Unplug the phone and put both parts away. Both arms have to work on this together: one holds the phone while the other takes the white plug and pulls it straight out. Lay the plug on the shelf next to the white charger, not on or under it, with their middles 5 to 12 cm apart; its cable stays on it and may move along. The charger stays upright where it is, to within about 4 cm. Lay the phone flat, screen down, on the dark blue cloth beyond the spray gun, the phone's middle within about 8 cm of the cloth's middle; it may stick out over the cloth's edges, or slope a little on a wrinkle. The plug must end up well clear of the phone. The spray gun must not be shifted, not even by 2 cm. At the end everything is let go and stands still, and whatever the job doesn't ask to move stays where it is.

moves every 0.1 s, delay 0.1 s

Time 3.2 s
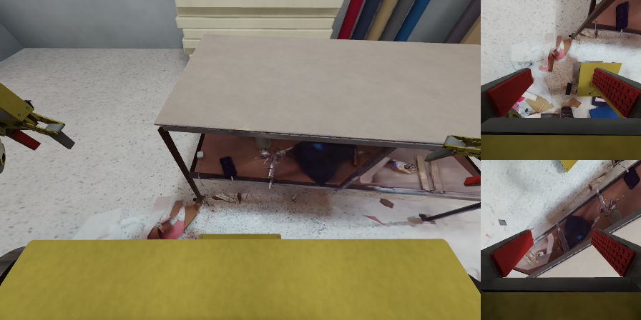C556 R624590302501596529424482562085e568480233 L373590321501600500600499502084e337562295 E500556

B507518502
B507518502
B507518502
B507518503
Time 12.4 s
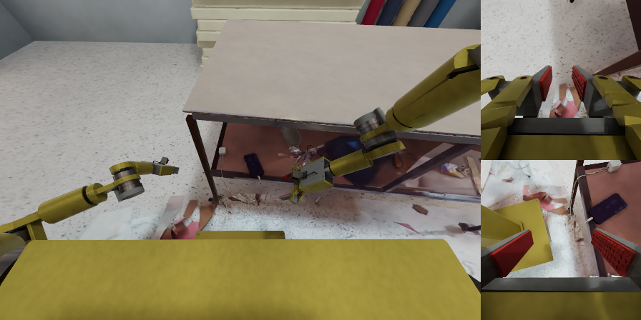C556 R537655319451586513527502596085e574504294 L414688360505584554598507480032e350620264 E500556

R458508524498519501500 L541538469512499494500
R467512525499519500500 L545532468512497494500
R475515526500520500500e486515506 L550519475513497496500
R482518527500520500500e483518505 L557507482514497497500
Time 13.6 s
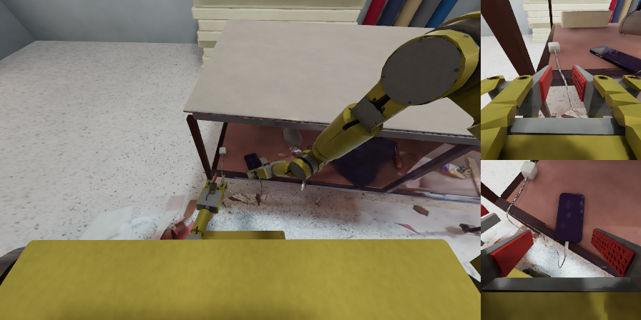C556 R521675353478583550591500541085e555526298 L475683349514537592599500485032e398644227 E500556

R504509506501507500500 L517487501505501499500
R502506504501504500500 L512492500503501499500
R501503501 L505496500e507499494
Re504501503 Le505499493
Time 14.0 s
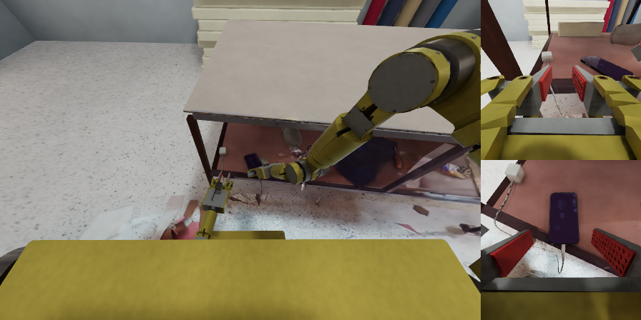C556 R522678355482582554595500532085e555531300 L481679349515531594599500484032e402644227 E500556

Re504501503
hold
hold
hold
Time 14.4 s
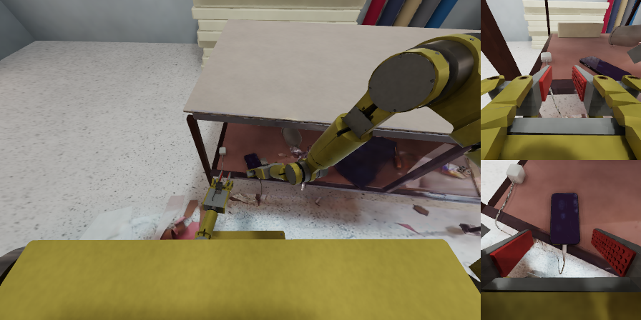C556 R521678355482582554595500532085e555532301 L481679349515531594599499484032e403644226 E500556

R499506505
R499512509
R499518514
R499522517e516526517
R499523517e518528518
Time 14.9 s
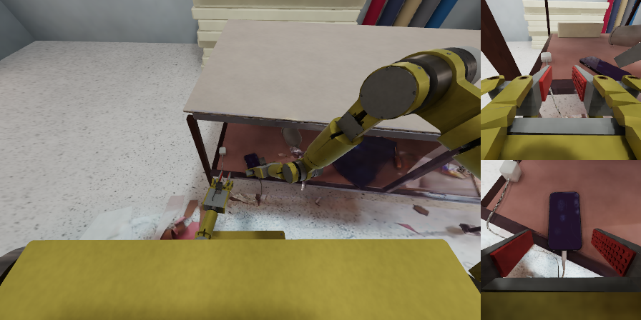C556 R521684360482582554594500533085e556537303 L481679349515531594599499484032e403644226 E500556

R500523514
R499517511
R498514509
R498510506e511515508
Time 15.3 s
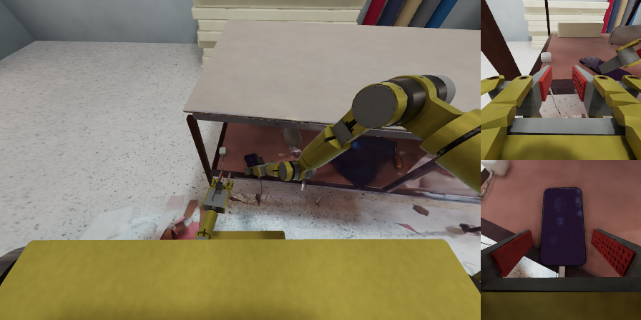C556 R520691366481582554595500532085e561547308 L481679349515531594599499484032e403644226 E500556

R499506503e514511509
R501504501
hold
hold
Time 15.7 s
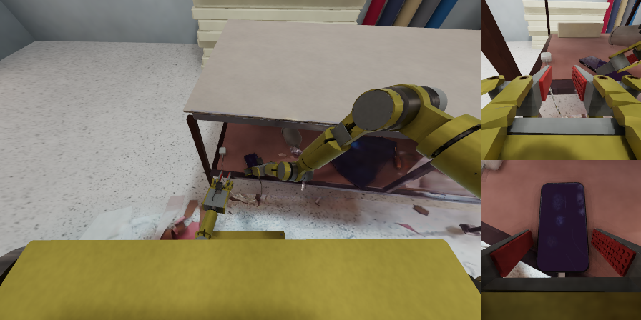C556 R519694367481582553595500532085e564551310 L481679349515531594599499484032e403644226 E500556

hold
R500501500
R500502500
R500503500
R500503500e511507506
R500503500e513507507
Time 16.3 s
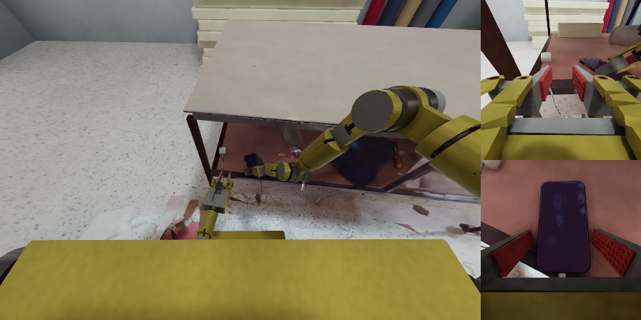C556 R519695367481582554594500533085e564552311 L481679349515531594599499484032e403644226 E500556

R501504499
R500503500
R500500500
R500500500
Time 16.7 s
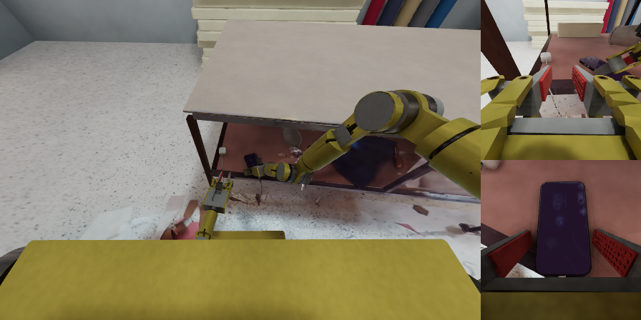C556 R519695367481582554595500532086e567553312 L481679349515531594599499484032e403644226 E500556

hold
R500500499
R500499499
hold
R500497499
R500494499
R500496500
Re506502503
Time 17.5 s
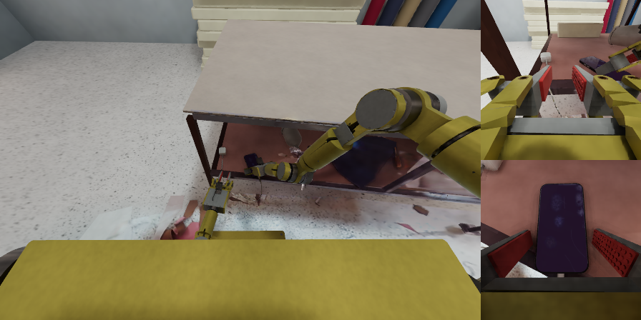C556 R519694367482582554595500532086e567552312 L481679349515531594599499484032e403644226 E500556

Re506503503
hold
hold
R500501500500500500460
